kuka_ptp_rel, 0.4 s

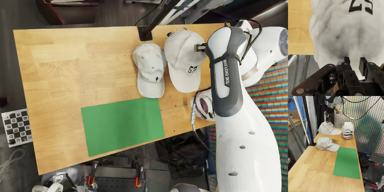R joints 3 30 -20 -82 24 125 -47, 757 -140 268, 29 9 -95, -37 93 -2, 17. Camera 383 292 886, 19 -35 -92, 15 -91 38

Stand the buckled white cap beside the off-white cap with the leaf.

PTP_REL {A1 -4.21, A2 7.49, A3 0.95, A4 8.39, A5 1.73, A6 -1.66, A7 -2.07}
GRIP(0.0)
